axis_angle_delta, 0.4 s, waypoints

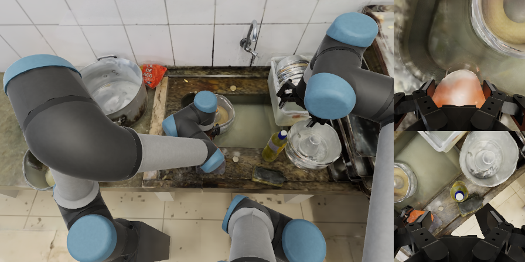R 334 -287 326, 1 -1 -100, -68 -73 0, 85. L 400 -13 13, -1 4 -100, 34 -94 -4, 74. Camera -29 -19 885, 48 3 -88, 2 -100 -2

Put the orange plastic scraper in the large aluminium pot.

right position: 0.0 0.0 0.0
left position: 1.2 2.0 10.1; rotation: -0.98 0.16 -0.08 0.3; gripper: 6.0
